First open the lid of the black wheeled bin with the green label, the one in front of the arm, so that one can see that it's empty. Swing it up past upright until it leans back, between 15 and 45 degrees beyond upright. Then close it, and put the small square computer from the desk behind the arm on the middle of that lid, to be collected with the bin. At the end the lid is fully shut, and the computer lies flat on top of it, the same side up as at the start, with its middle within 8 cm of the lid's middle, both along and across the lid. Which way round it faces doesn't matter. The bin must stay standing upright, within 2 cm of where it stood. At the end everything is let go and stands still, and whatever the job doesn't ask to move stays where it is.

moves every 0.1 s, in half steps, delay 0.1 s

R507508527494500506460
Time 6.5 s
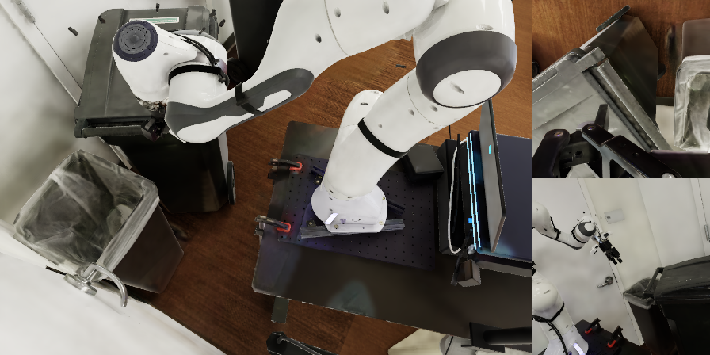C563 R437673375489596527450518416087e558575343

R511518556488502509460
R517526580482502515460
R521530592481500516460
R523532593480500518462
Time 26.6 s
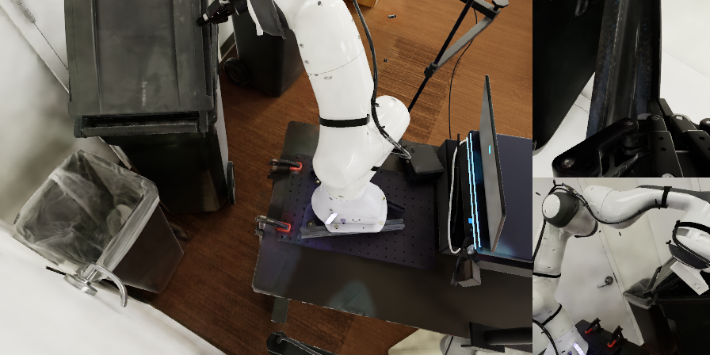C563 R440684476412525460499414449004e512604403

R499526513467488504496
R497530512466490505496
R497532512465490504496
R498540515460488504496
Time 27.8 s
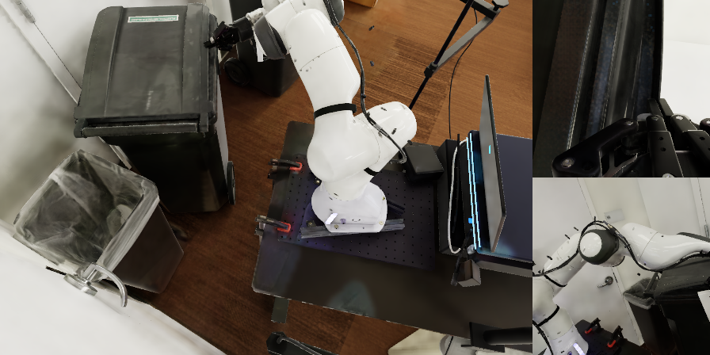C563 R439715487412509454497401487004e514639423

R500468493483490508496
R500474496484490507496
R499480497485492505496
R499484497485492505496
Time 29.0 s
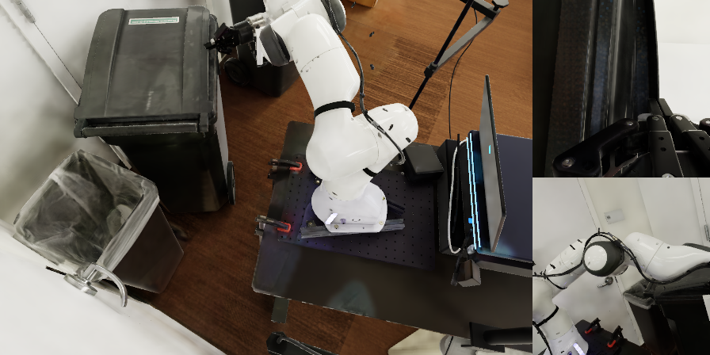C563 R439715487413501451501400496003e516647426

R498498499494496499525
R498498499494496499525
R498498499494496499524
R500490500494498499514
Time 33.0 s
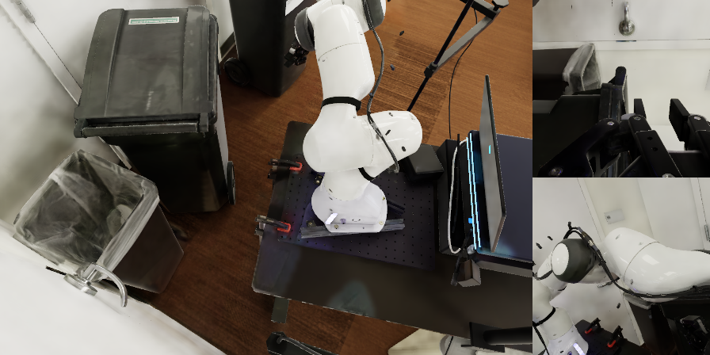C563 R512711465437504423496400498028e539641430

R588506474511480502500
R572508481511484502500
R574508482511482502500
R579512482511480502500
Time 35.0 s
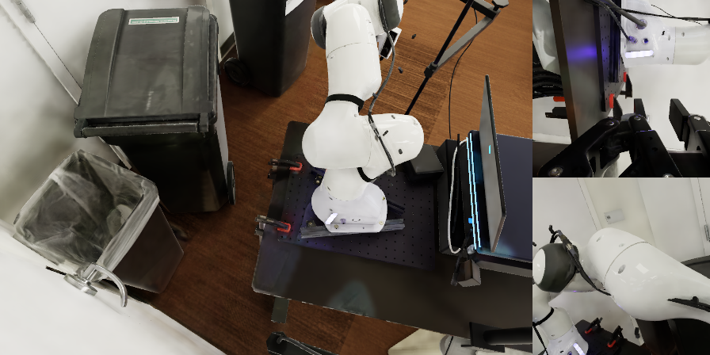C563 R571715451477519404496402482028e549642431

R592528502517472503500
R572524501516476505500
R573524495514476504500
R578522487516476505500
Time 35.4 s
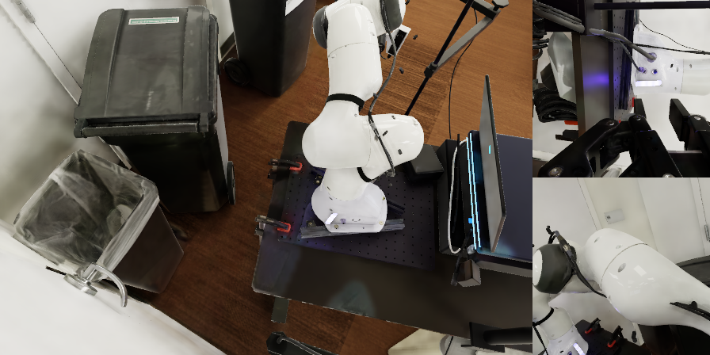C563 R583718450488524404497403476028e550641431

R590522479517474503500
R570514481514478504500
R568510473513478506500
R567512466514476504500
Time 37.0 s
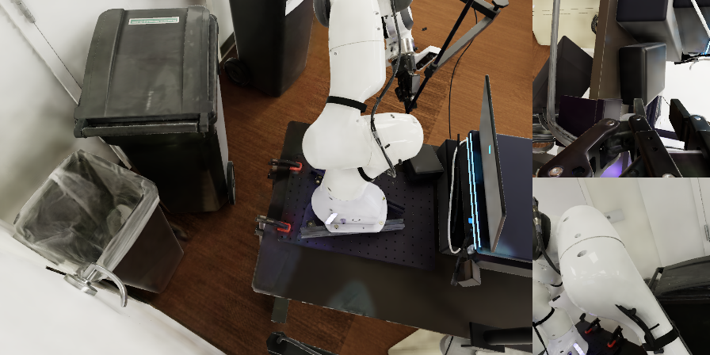C563 R615727427516537408506407463028e547621424

R512496479507492504500
R513498482507492504500
R514498485507492504500
R514498485508492502500
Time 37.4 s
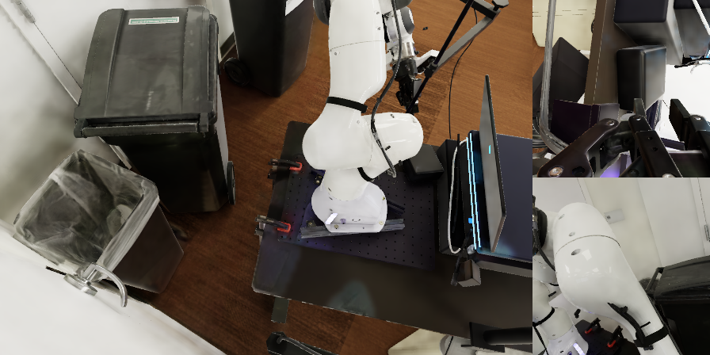C563 R615728424517537409506407463028e547619423

R511496490507492504500
R509496496507494504500
R509496501507494504500
R510496503507494504500
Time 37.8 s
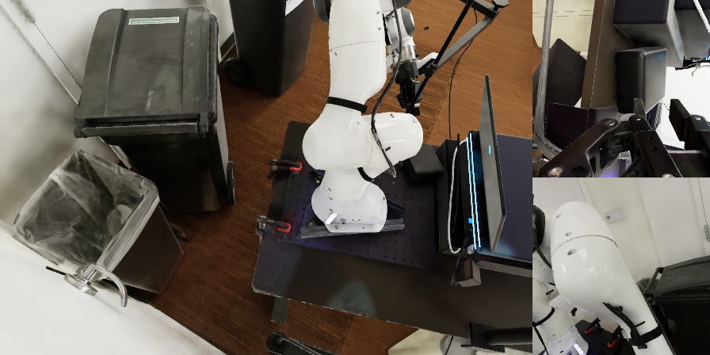C563 R616728422517538409507407463028e547618423

R509496505505494503500
R509494505505494503500
R507494504505496503500e498486492
R503496502
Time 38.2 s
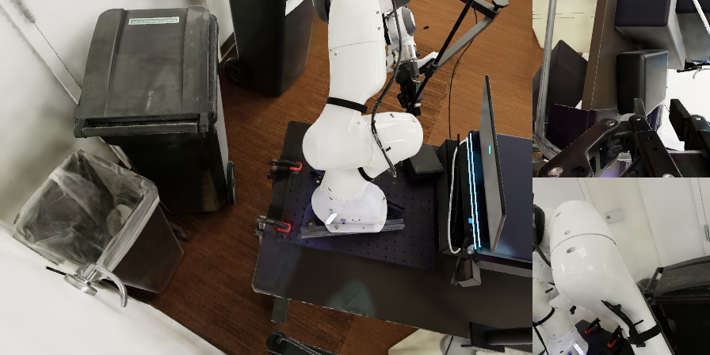C563 R617727423519540410509408461028e546617422

hold
hold
hold
hold
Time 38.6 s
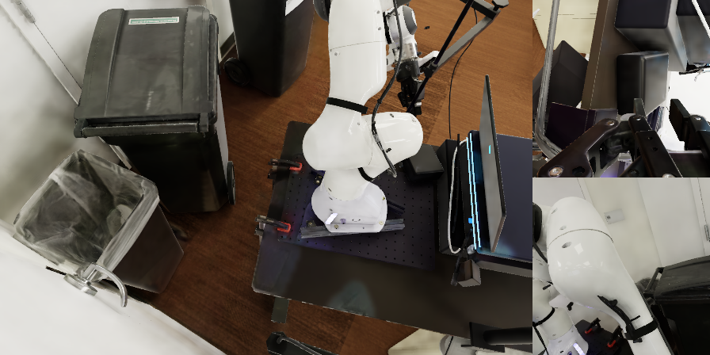C563 R617727423519541411509409460028e546615421

hold
hold
R510506476501498498540
R519512449501498498540
R523516423501498498540
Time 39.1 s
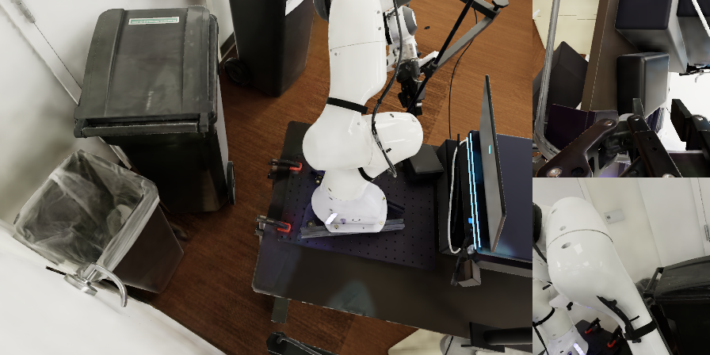C563 R618728421520541411510409460040e546615421

R523516411503500499540
R519516406503502499539
R517514407504502500530
R513516410504504500520
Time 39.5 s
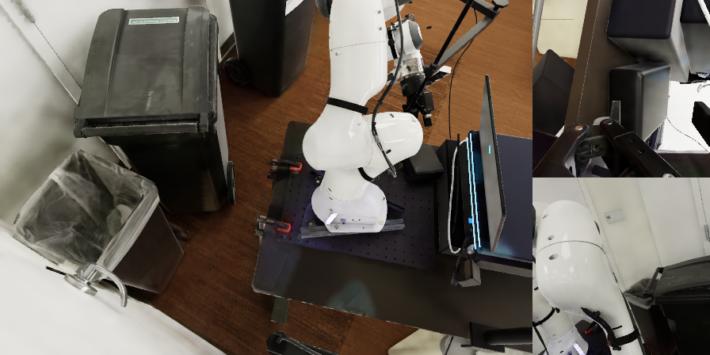C563 R623732406520541411510409460081e547613420

R510518410504504500511
R503510429501506498500
R498504450499508497500
R492496467498510496500e520488491
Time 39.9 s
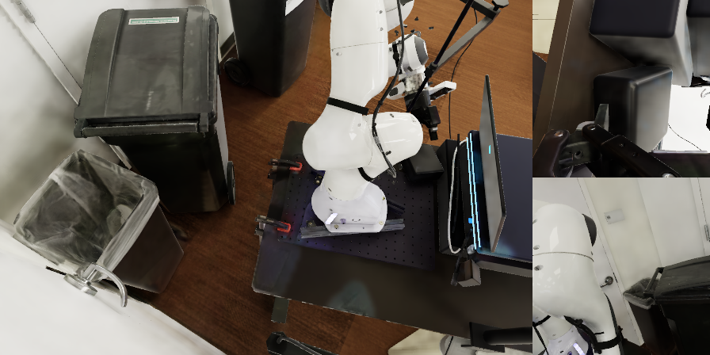C563 R623734395519540410511408461088e548611419

R490490478497510493500e519490493
R487486478497512493500
R483482471494514494500
R477478465491516495500
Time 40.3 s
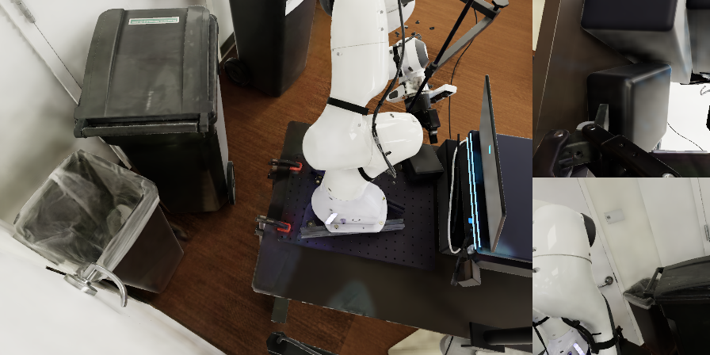C563 R623734394518540410510408461088e548611419

R472474457489516495500
R472472450487518494500
R472474446486520496500
R474476442489520495500
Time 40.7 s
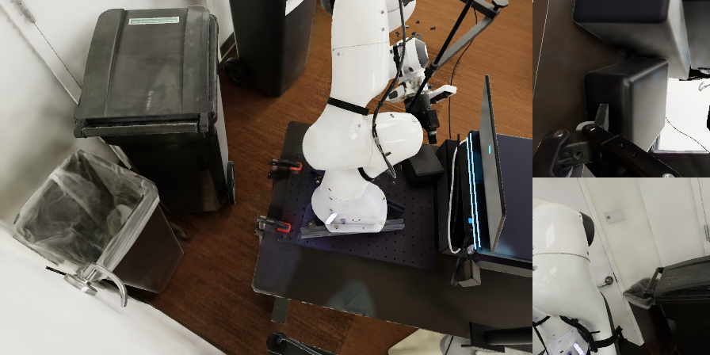C563 R621732392516539409508408462088e549610418

R475476441489520495500
R475478438490522497500
R500500500500500500500
hold
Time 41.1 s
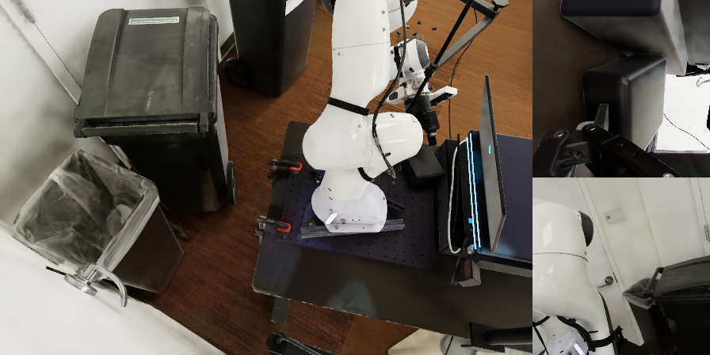C563 R621732391515539409508408462088e549609418

hold
hold
hold
hold
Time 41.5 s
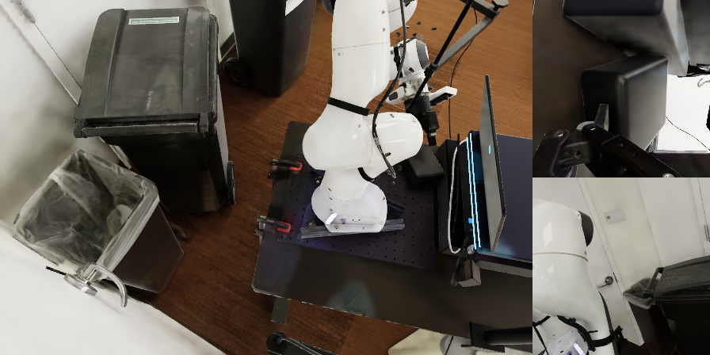C563 R621732391516539409508408462088e549609418

R502502504501502498500
R504508509504504498500
R511516509505504499500
R518524509508504498500
R517522503507504500500
R512520496505506499500
R506512490503508499500
R499506486501508498500
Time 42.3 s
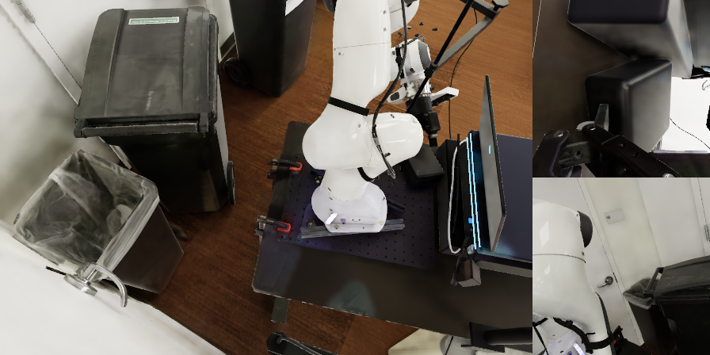C563 R622733391515541410508409460088e550609418

R495502481498510499500
R491496476495512497500
R490492470492514498500
R486488466490516497500
R483484459488518497500
R480480455486520496500
R478478452486520496500
R477478449486522496500
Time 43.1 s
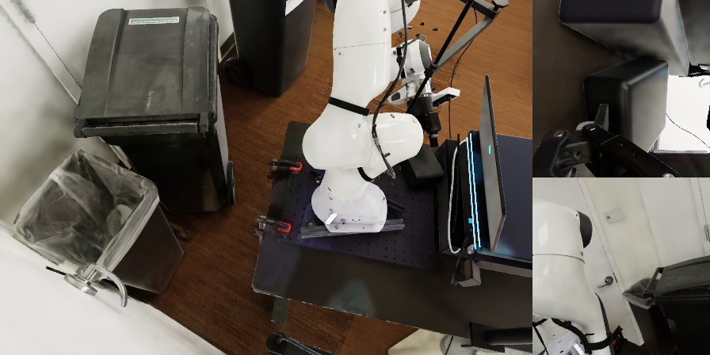C563 R622732390514539409507408462088e550609417

R477482449488520497500
R478484447489520498500
R479490454492518498500
R480492453494516499500
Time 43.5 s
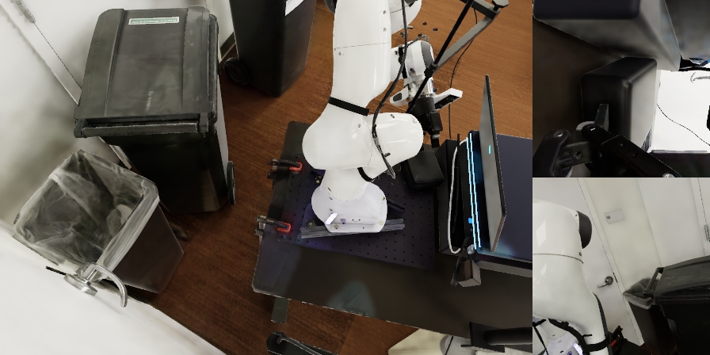C563 R621730387511536407505407464088e550609417

R480492453494514499500
R480494455495514497500
R500500500500500500500
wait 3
R498498496
R498496492
R496494488498502499500
R494492482
R494490480
R492488474
R490486470498504499500
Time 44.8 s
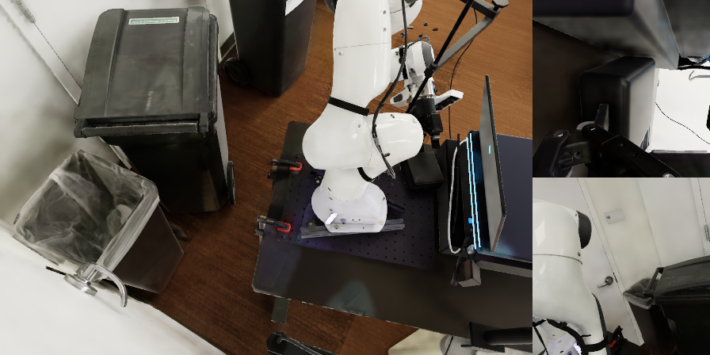C563 R621729386511536407505407465088e550608417

R489484465497506498500
R490484463497506498500
R489482461495506497500
R490484463495506497500
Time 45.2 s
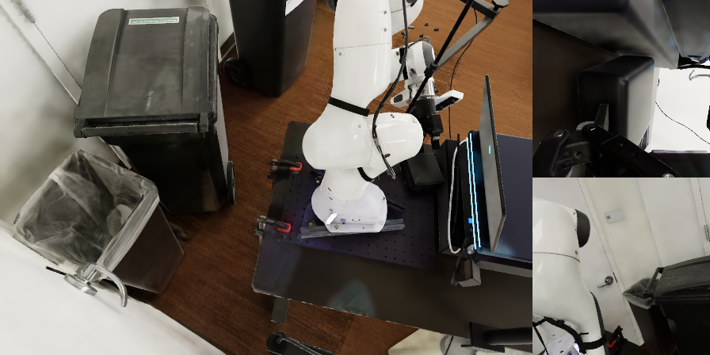C563 R620729385510536407505407464088e550608416

R489486468495506497500
R492486471495506497500
R492488471495506497500
R492488471495506497500
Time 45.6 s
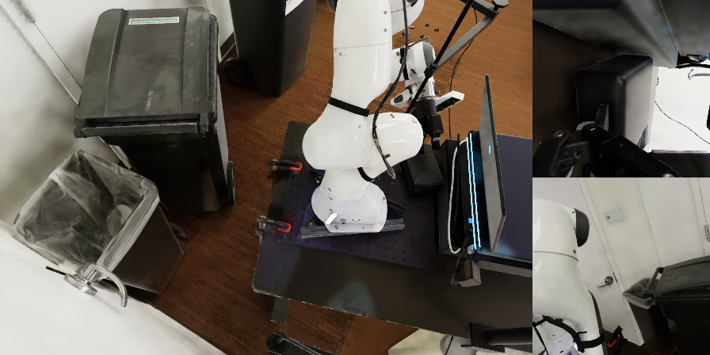C563 R620728384510536407505407464088e550607416

R492488471495506497500
R492488471495506497500
R492488471495506497500
R496494491495506497500
R501500510495506497500
R492508516501510498500
R484514523508514498500
R485528521511514497500
R488534516513514498500
R493538512513512498500
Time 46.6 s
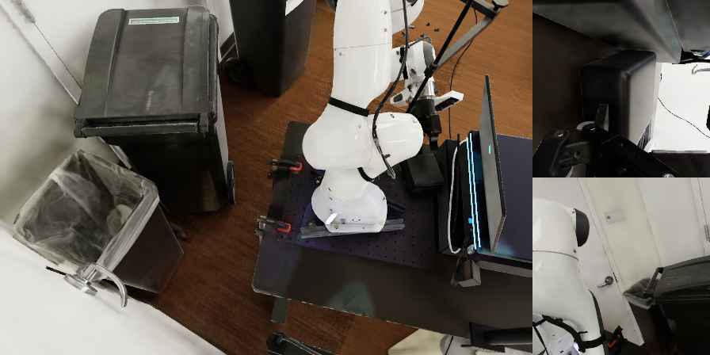C563 R619730386507538408505408462088e551607416

R497534510511512497500
R498532508508512498500
R499534506508510498500
R499536506508510498500
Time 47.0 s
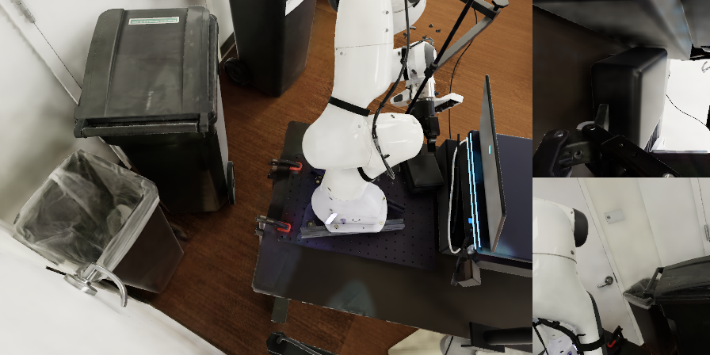C563 R618732386505541409504409459088e552607416

R499538506509510496500
R498538503509510496500
R498534503507508497500
R498528503505508496500
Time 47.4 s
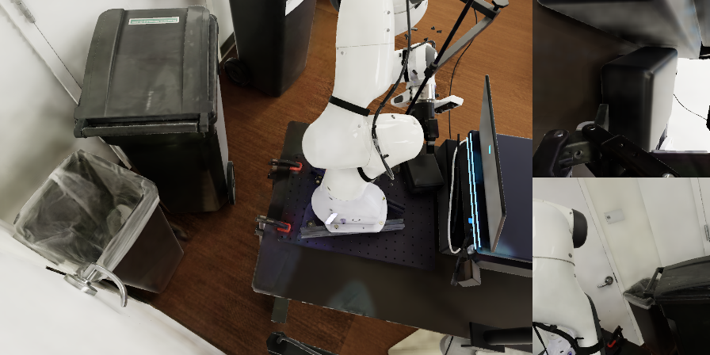C563 R618735386504544410504410456088e553608416

R498524503504508498500
R497520505504508498500
R497520505504508498500
R499520506505508496500
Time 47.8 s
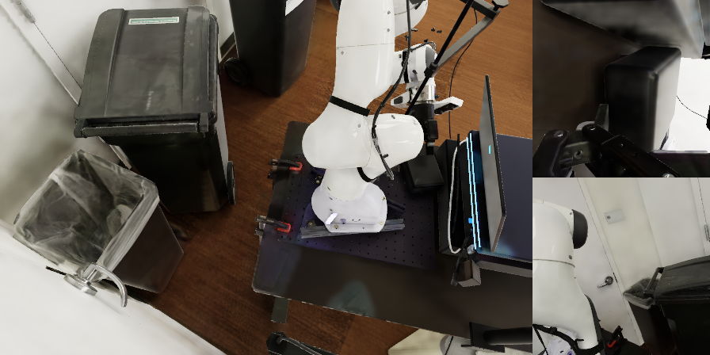C563 R618736386503545410504410456088e553608417

R501516505502506497500
R504512505
R503506507
R503502507
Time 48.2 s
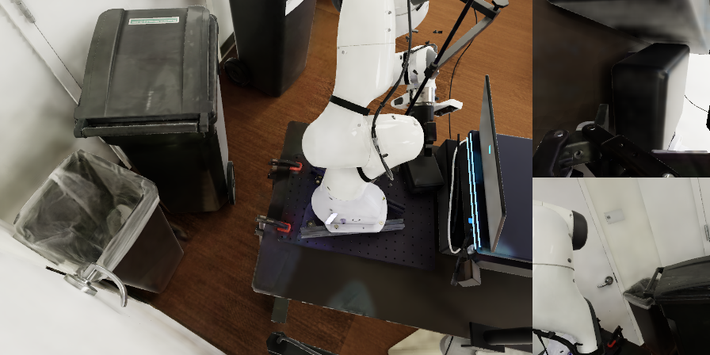C563 R618738386501545411502411455088e554609417

R502500504
hold
R498496499
R498496499
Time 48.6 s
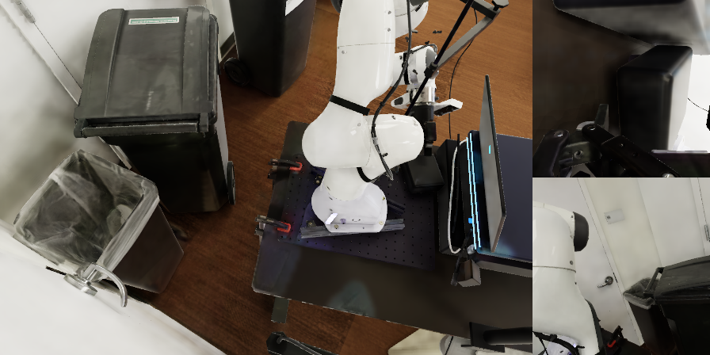C563 R618738386501545411501411455088e554610418

R498496499
R498496499
R498496499
R498496499
R498496499
R498496499
R498496499
R498496499
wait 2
R498504499
R498510499503502499500
R497516498
R497516498
R498516496
R500516496
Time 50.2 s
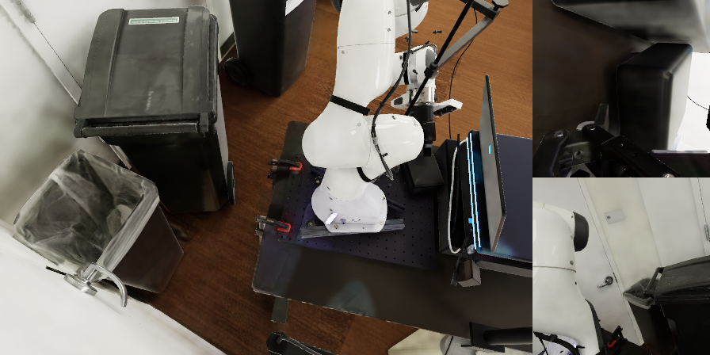C563 R618738386501545411501411455088e554610418

R500514496
R500514496
R500514496
R502514497
R502512497
R501508498
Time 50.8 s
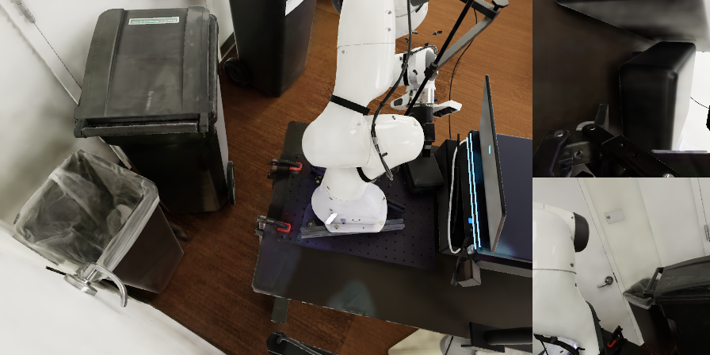C563 R618740386500545411500411455088e554611418

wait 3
R501498498
R500494496
R501494491
R500494484
R499494478
R499494474
R499494474
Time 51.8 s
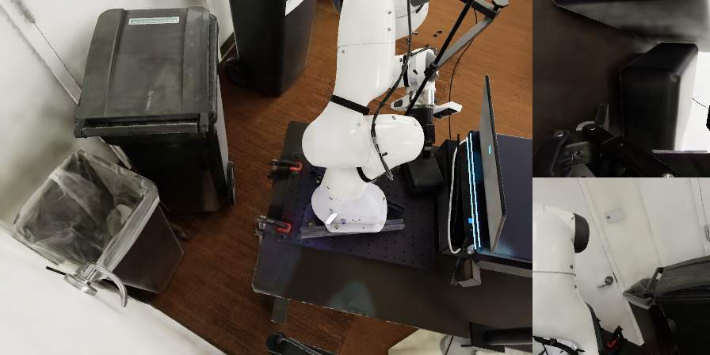C563 R618740384500545411500411455088e555611418

R499494474
R499494471
R498494476
R498494480
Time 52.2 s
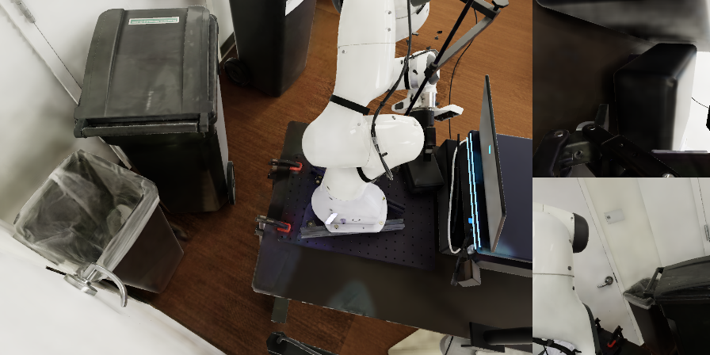C563 R618740382500545411500411455088e555610418

R499494486
R500494488
R501494491
R500494496
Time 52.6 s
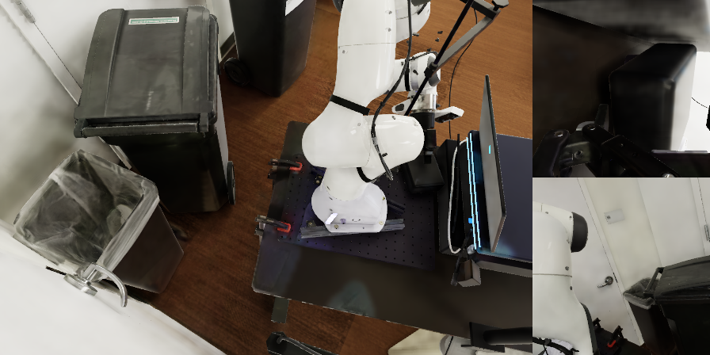C563 R618740381500546411500411454088e555610418

R500494496
R500494496
R500492496
R499492497
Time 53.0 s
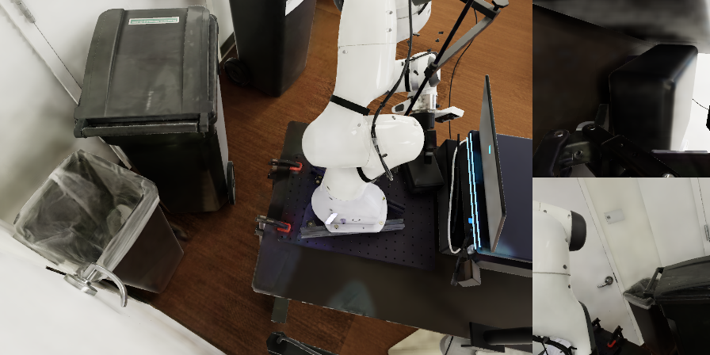C563 R618740381501547412500412453088e555609417

R499492497
R499492497
R499492497
R502484497493500500500
R504478498490500501500
R510456499479496499500
R516436500471492498500
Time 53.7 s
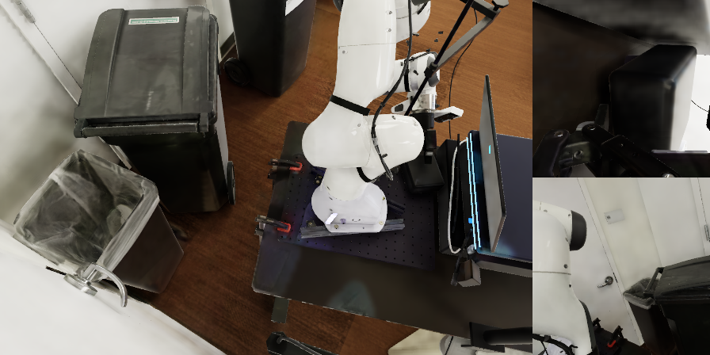C563 R618739380502545411501411455088e554609417

R519420500468492499500
R520414498471492498500
R522414487473496498500
R521414477476498497500
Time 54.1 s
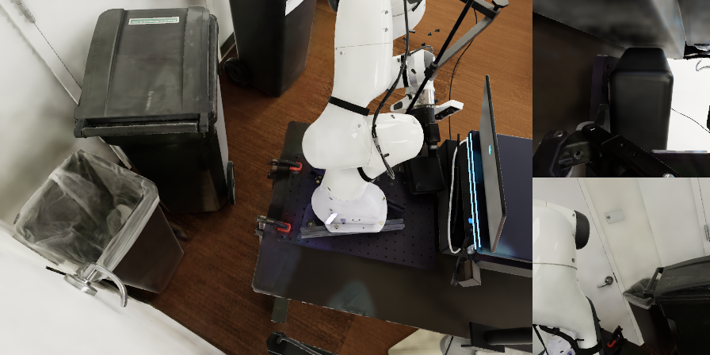C563 R618729379506533406503406467088e551608417

R516426474482502499500
R509438473486504501500
R502458478492506502500
R498474485495506501500
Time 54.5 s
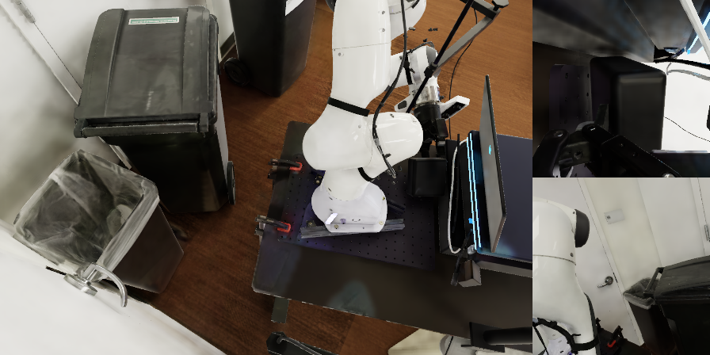C563 R620721375506526404501404474088e550607416

R493492484496506502500
R490504482496506502500
R488516477496508502500
R486526473496510502500e522516511
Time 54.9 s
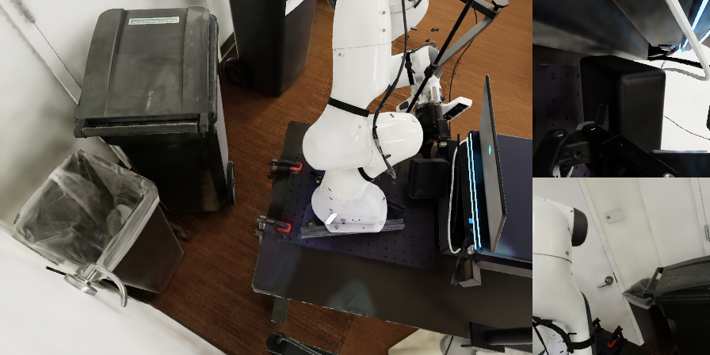C563 R619720373504525403501403475088e551606415

R489530479499510502500e523520512
R491536488499508502500
R495542501506506501500
R497548512510506499500
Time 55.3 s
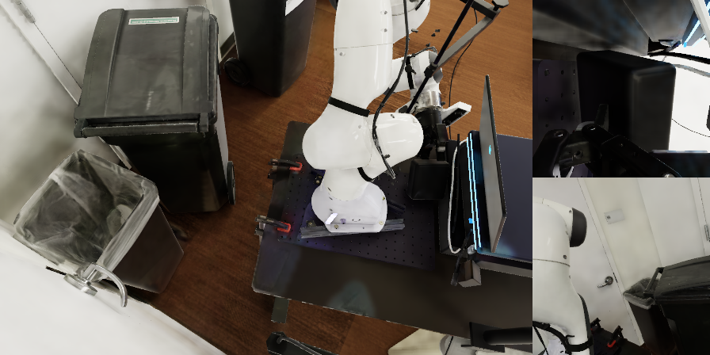C563 R618722370503525403501403475088e552606415

R499548518512506500500
R499548518512506500500
R498544515510506499500
R499542513509506501500
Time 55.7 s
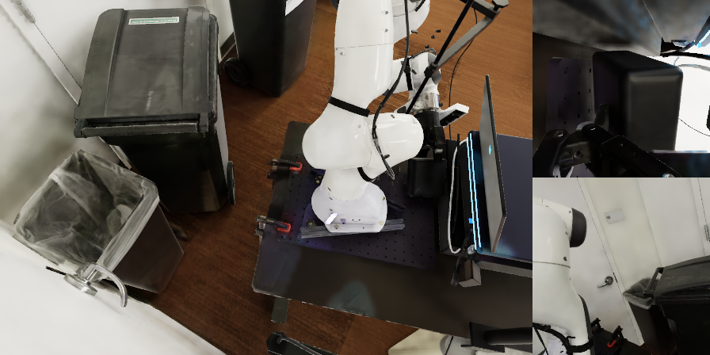C563 R618727372503531405501405470088e552607416

R498538511509508501500
R498536511507508500500
R499534509507508500500
R500528507504506500500
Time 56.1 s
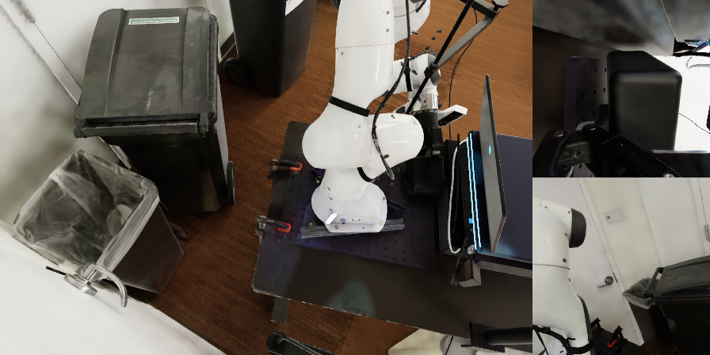C563 R618730373503534406501406466088e553607416

R500522507502506501500
R500518504502506501500
R500518504502506501500
R500518504502506501500
R500518504502506501500
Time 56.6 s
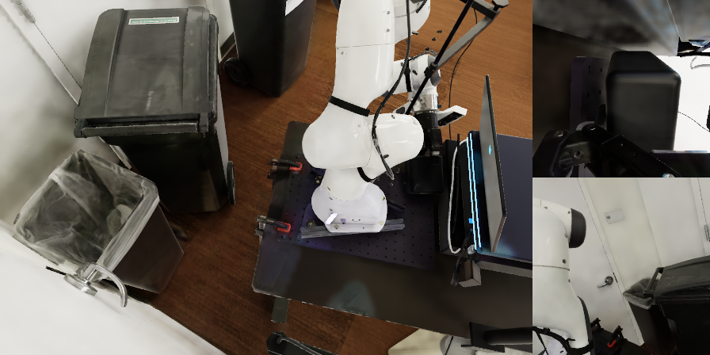C563 R618730373503535406501406465088e553607416

R500514504
R502510504
R503506502
R503502502
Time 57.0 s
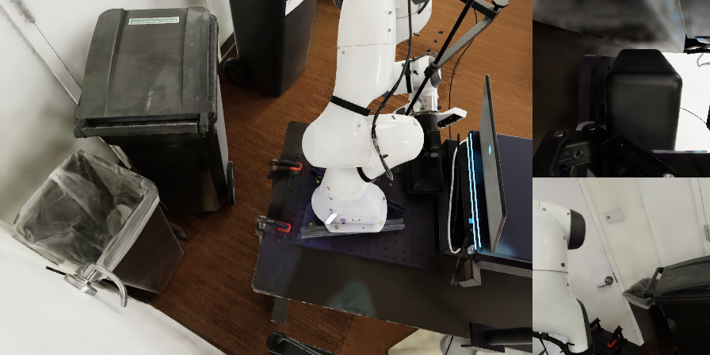C563 R618733373500536407501407464088e555608417

hold
R501496503
R499494502
R498494503
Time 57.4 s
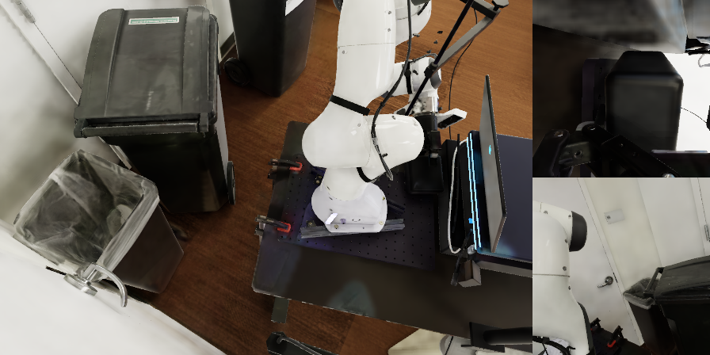C563 R618733373500535406500406465088e555609417

R498494503
R499494502
R499494502
R499494502
R499496502
R501496503
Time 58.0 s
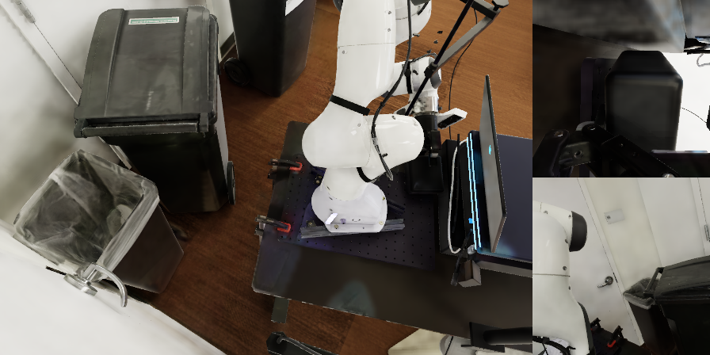C563 R618733373500535406500406465088e555609417

R501496503
R501496503
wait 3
R499502506500500500460
R499506509500500500460
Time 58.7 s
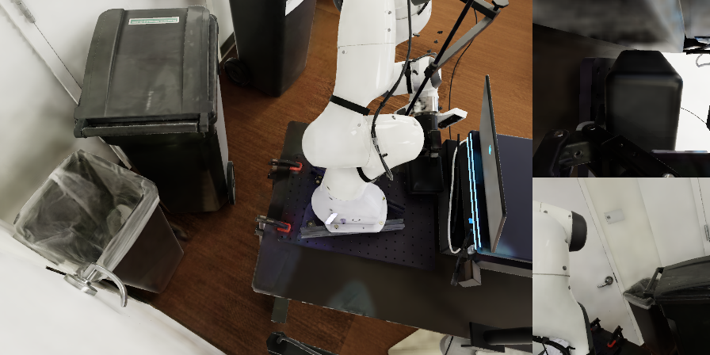C563 R618732373500535406501406465085e555609417

R500506507500500500460
R497506501498500499460
R495504497498500499460
R494500491498500499460
